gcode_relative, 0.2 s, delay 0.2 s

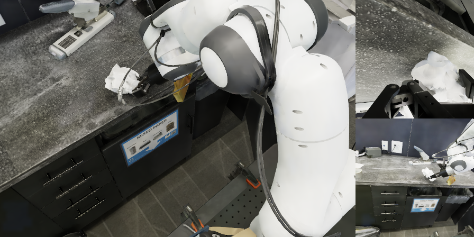R 633 35 46, 48 50 -72, -59 79 16, 59. Camera 6 334 942, 42 -32 -85, -61 -79 0

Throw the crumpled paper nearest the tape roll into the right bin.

G91 G1 X-11.3 Y-16.8 Z-2.7 A1.2 B-1.3 C-2.3 S22.1
